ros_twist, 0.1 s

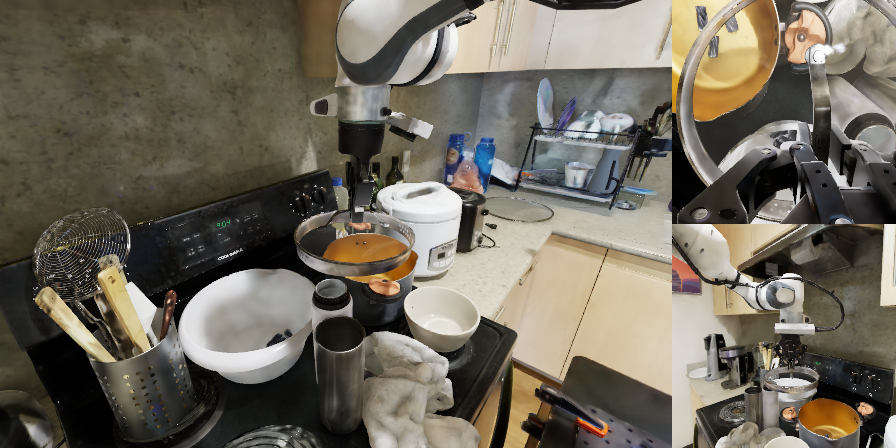R 560 15 302, 4 2 -100, -77 64 -2, 14. Camera 205 443 542, 62 -66 -42, -73 -68 -2

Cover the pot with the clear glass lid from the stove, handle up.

twist: {linear: {x: 0.046, y: -0.133, z: 0.000}, angular: {x: -0.03, y: -0.02, z: -0.03}}
gripper: {position: 0.000}
